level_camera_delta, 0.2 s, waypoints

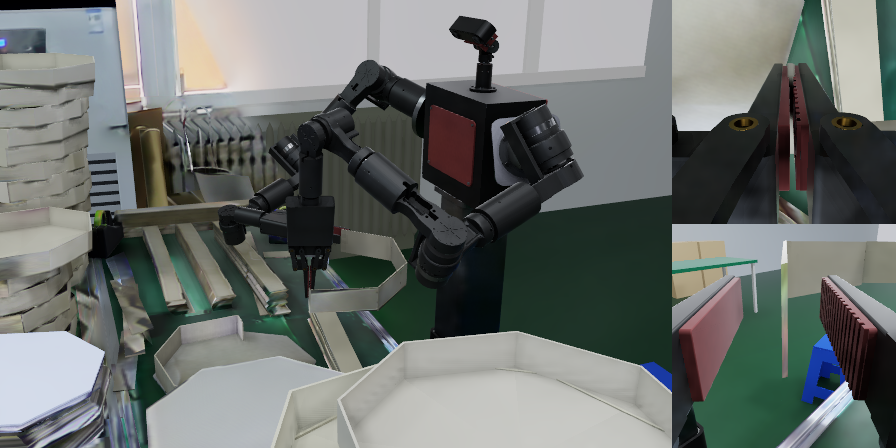R 11 692 1810, 86 0 -50, -50 1 -86, 41. L -57 687 1474, -3 98 21, 100 1 8, 2. Camera 920, 0 34 94, 100 0 0

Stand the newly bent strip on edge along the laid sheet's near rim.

R489493506500501500501 L500500500500500500498
